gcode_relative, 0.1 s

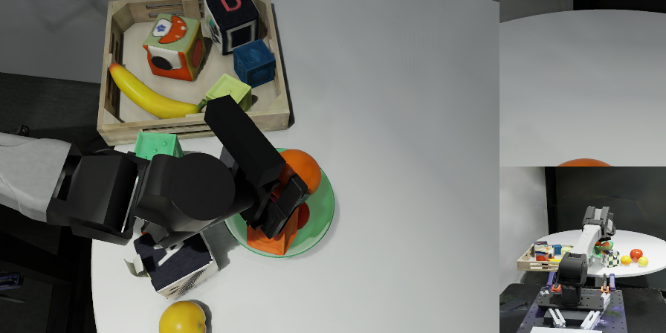R 703 -46 89, 82 47 -33, 51 -86 4, 65. Camera 645 -240 543, 2 43 -90, 100 -7 -1

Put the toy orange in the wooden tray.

G91 G1 X-0.6 Y-1.2 Z0.6 A-0.1 B0.0 C-0.3 S24.6
